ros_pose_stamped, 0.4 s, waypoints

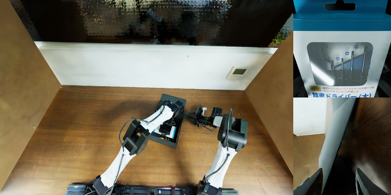R 463 -248 48, 45 84 -29, -18 -23 -96, 42. L 346 -79 65, 0 1 -100, 95 -31 0, 77. Camera -60 45 901, 62 0 -78, 3 -100 2
right_pose: {position: {x: 0.4633, y: -0.2482, z: 0.0477}, orientation: {x: -0.774, y: 0.214, z: -0.130, w: 0.581}}
right_gripper: {position: 0.0422}
left_pose: {position: {x: 0.3460, y: -0.0793, z: 0.0650}, orientation: {x: -0.811, y: -0.585, z: -0.002, w: 0.002}}
left_gripper: {position: 0.0774}

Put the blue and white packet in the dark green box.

right_pose: {position: {x: 0.4639, y: -0.2485, z: 0.0482}, orientation: {x: -0.775, y: 0.213, z: -0.132, w: 0.580}}
right_gripper: {position: 0.0416}
left_pose: {position: {x: 0.3466, y: -0.0791, z: 0.0528}, orientation: {x: -0.810, y: -0.586, z: 0.000, w: 0.010}}
left_gripper: {position: 0.0896}
